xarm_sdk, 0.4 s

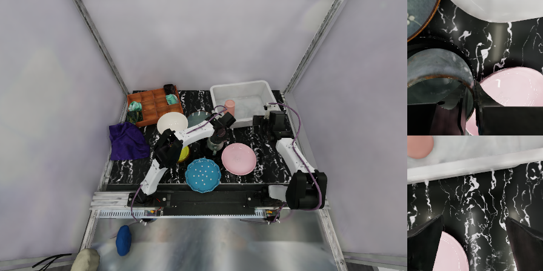R 352 -303 158, 78 0 -62, 0 -100 0, 83. L 325 -95 75, 42 -20 -89, 5 -97 24, 6. Camera -178 15 971, 51 0 -86, 0 -100 0
right.set_servo_cartesian([351.8, -302.9, 157.6, 179.8, -51.6, 0.3])
right.set_gripper_position(842)
left.set_servo_cartesian([325.0, -95.4, 74.7, 164.9, -23.3, 8.9])
left.set_gripper_position(59)

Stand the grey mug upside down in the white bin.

right.set_servo_cartesian([350.7, -300.0, 158.9, 182.1, -51.2, -1.4])
right.set_gripper_position(850)
left.set_servo_cartesian([324.0, -85.2, 96.0, 163.1, -24.1, 10.1])
left.set_gripper_position(0)
